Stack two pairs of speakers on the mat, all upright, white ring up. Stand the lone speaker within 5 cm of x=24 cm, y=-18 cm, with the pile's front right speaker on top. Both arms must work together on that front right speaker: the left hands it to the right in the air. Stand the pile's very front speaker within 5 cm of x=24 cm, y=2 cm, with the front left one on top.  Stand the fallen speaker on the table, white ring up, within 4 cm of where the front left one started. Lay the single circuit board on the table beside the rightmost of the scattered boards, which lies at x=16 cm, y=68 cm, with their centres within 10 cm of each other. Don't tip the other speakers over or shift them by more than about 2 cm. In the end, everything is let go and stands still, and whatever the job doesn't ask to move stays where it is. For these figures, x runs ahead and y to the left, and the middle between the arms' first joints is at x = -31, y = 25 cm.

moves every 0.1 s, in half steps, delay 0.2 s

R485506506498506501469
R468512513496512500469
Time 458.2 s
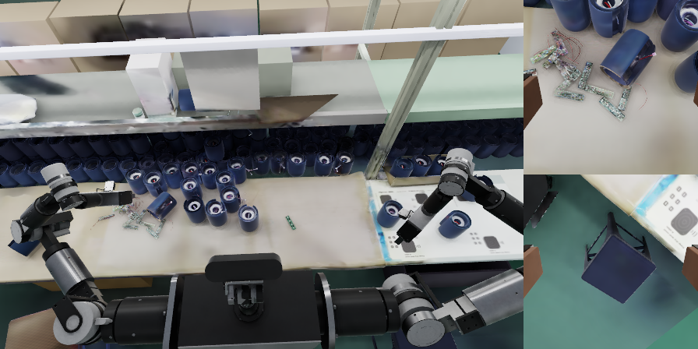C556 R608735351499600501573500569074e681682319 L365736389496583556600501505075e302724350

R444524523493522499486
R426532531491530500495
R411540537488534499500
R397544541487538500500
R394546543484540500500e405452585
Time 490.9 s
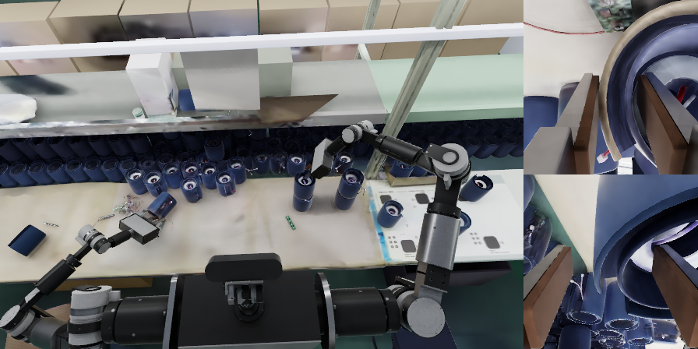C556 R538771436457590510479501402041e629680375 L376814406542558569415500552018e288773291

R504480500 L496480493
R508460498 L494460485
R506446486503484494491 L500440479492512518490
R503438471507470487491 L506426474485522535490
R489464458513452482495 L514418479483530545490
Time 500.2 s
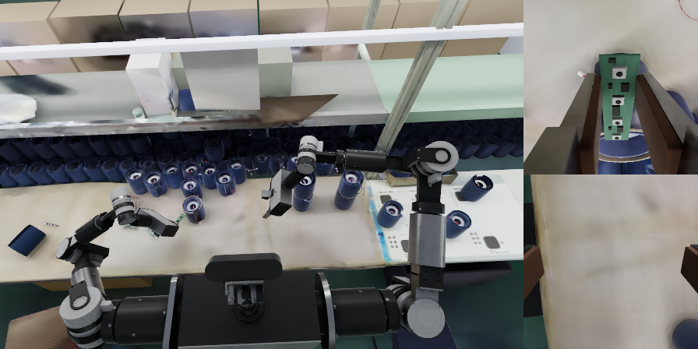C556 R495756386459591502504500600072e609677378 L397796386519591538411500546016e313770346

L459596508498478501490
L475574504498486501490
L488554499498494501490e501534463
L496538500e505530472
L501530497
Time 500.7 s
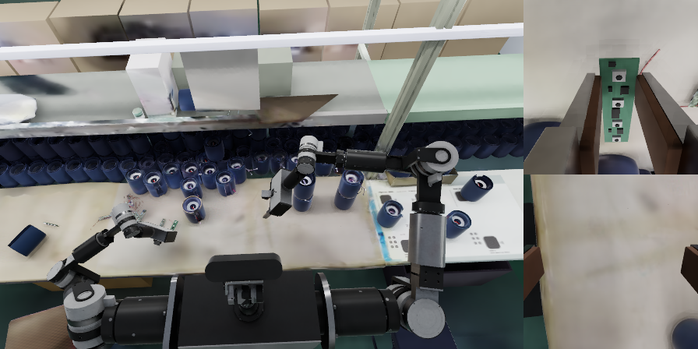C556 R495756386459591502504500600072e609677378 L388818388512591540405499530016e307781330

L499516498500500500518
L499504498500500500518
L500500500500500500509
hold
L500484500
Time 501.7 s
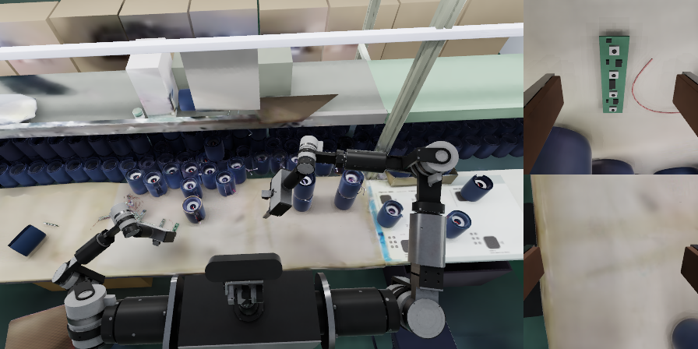C556 R495756386459591502504500600072e609677378 L387811386511593536405499530073e312781336

L492404489463498511500
L493418490463500511500e553444583
L496440493472500508500e542460557
L500458496482500505500
L499480498490500503500
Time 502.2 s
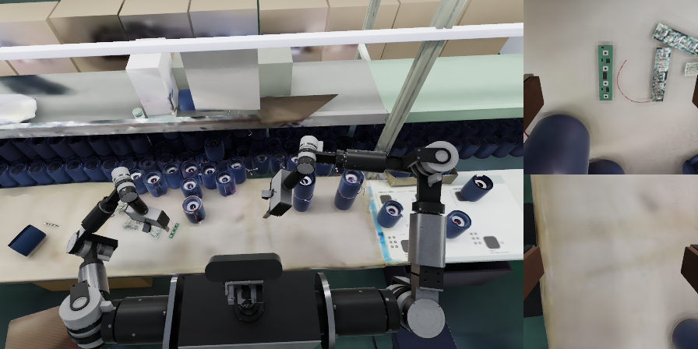C556 R495756386459591502504500600072e609677378 L384789382501600503404500529073e321768356

L501494502
hold
hold
hold
hold
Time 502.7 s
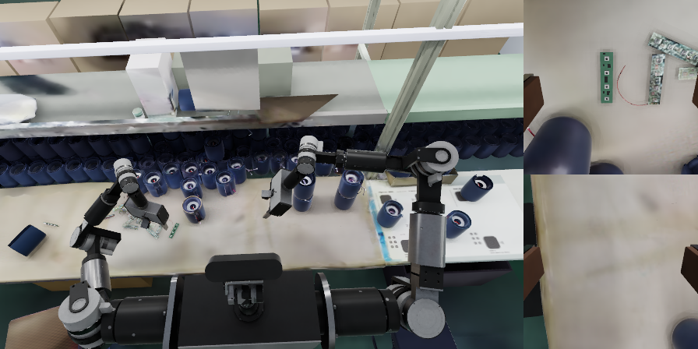C556 R495756386459591502504500600072e609677378 L384787381500600499404500529073e324765359

hold
hold
hold
hold
hold
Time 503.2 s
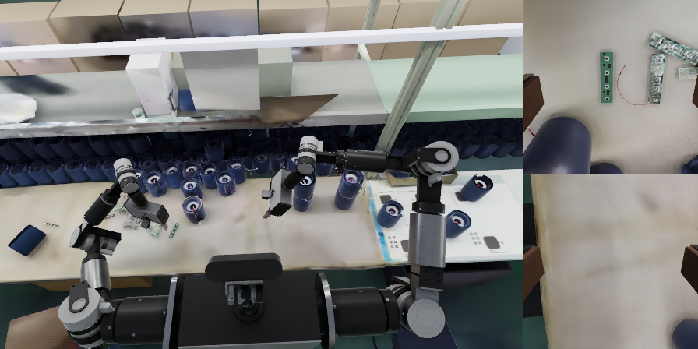C556 R495756386459591502504500600072e609677378 L384787382500600499404500529073e324765359

hold
hold
hold
hold
hold
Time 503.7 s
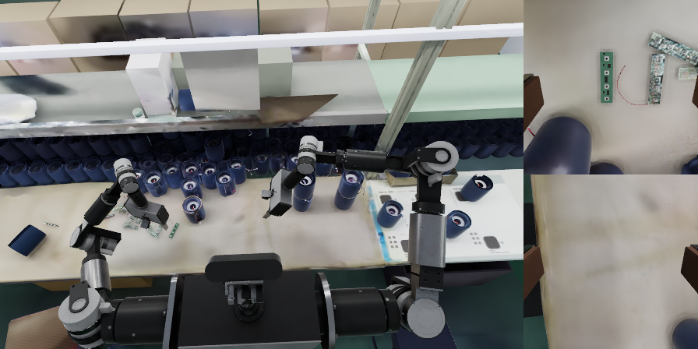C556 R495756386459591502504500600072e609677378 L384787382500600499404500529073e324765359

done
